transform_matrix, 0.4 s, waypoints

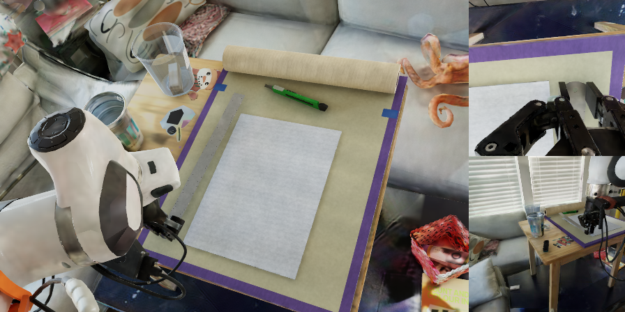R 413 142 49, 5 2 -100, 31 95 3, 25. Camera 151 -179 724, 51 26 -82, 13 -97 -22
matrix: -0.948 0.314 0.048 0.413 0.315 0.949 0.017 0.142 -0.040 0.031 -0.999 0.049; gripper: 0.025

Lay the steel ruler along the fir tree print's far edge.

matrix: -0.655 0.755 0.030 0.520 0.754 0.655 -0.040 0.118 -0.050 -0.003 -0.999 0.063; gripper: 0.000
